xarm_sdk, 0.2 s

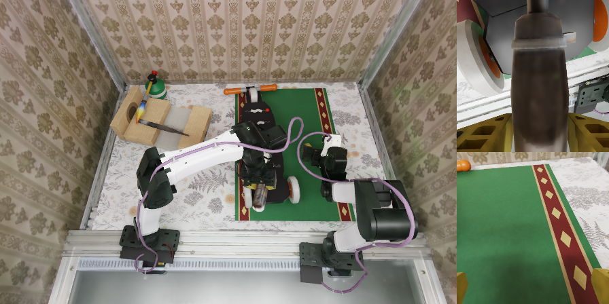R 377 -287 82, 90 -2 -43, -2 -100 -1, 93. L 164 -62 171, -17 -25 -95, -4 -96 26, 37. Camera -149 -9 938, 48 7 -87, 10 -99 -3
right.set_servo_cartesian([376.8, -287.1, 81.7, -178.7, -64.4, -2.4])
right.set_gripper_position(850)
left.set_servo_cartesian([164.0, -61.8, 171.0, 164.5, 9.1, -4.9])
left.set_gripper_position(339)

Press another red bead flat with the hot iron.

right.set_servo_cartesian([376.8, -287.1, 81.7, -178.6, -64.5, -2.6])
left.set_servo_cartesian([167.4, -58.0, 197.9, 161.6, 6.2, -3.1])
left.set_gripper_position(0)
